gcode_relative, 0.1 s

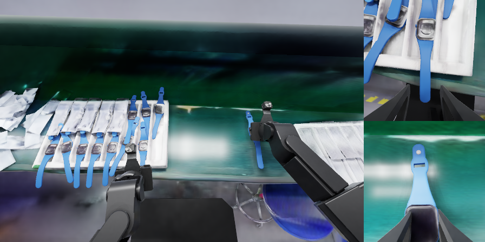R 507 -281 38, 47 -3 -88, -4 -100 1, 33. L 344 157 67, 49 4 -87, 10 -99 1, 42. Base. Camera 220 24 625, 50 -1 -87, -1 -100 1

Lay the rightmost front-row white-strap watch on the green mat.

T1 G91 G1 X0.1 Y1.4 Z-0.6 A0.2 B0.0 C0.0 S0.0
T2 G91 G1 X-1.2 Y0.0 Z-0.7 A0.0 B0.2 C0.0 S43.8
